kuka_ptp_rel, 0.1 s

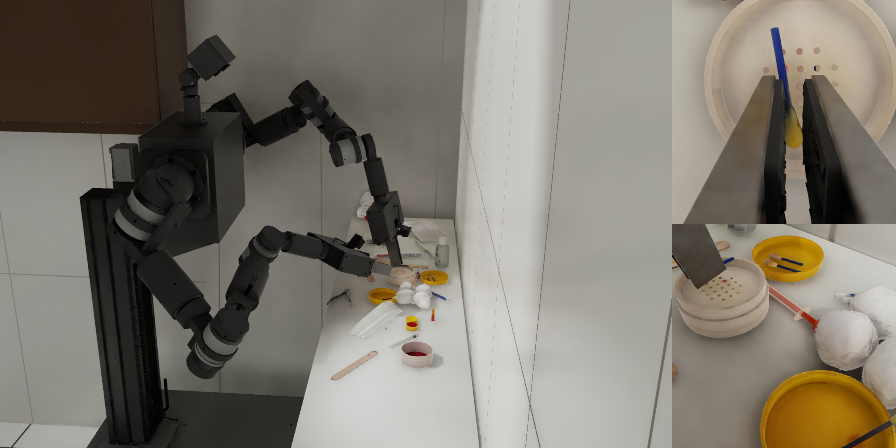R joints 142 -63 10 121 4 -58 -120, 443 -92 86, 70 59 -41, 64 -77 0, 80. L joints -30 114 -165 50 64 81 -60, 491 21 48, 25 -5 -97, -19 -98 0, 5. Camera 526 -1776 800, -10 93 -34, 99 10 0

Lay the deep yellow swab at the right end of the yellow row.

R: GRIP(79.2)
L: PTP_REL {A1 -0.06, A2 -0.05, A3 -0.23, A4 -0.64, A5 -0.37, A6 0.38, A7 0.75}
L: GRIP(0.5)
